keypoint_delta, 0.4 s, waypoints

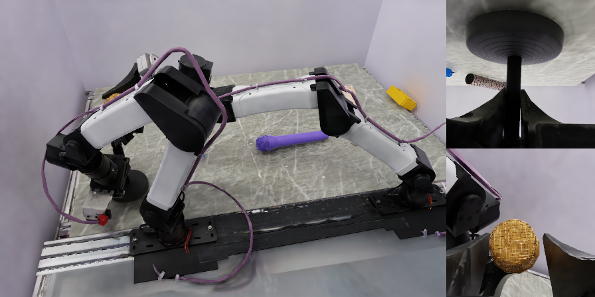R -251 416 622, -93 -17 -32, -21 -46 86, 66. L -263 620 640, 6 87 49, -99 1 11, 17. Camera 687, 0 65 76, 100 1 0

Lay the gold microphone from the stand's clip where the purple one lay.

R501496501499496503501499494 L496501502513498501480499506
